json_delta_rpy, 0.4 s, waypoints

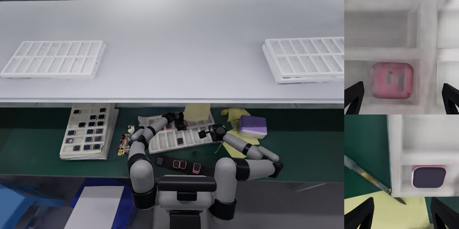R 411 -229 85, 3 -15 -99, 98 20 0, 58. L 530 -20 41, 8 -48 -87, -98 -18 1, 81. Camera -109 26 1220, 52 3 -85, 2 -100 -3

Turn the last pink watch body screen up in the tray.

{"right": {"position": {"x": 0.1, "y": 0.1, "z": -0.1}, "rotation": {"roll": 0.0, "pitch": -0.1, "yaw": 0.1}, "grip": 0.66}, "left": {"position": {"x": 7.5, "y": -7.6, "z": 2.7}, "rotation": {"roll": -0.7, "pitch": 0.1, "yaw": -0.2}, "grip": 0.91}}
